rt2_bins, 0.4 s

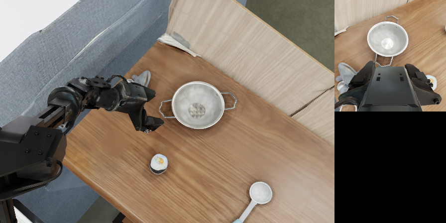R 356 93 68, 54 -42 -72, -54 -84 8, 54. Camera 110 -144 803, 32 26 -91, 63 -77 0

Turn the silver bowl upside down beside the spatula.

0 134 133 126 125 109 107 9
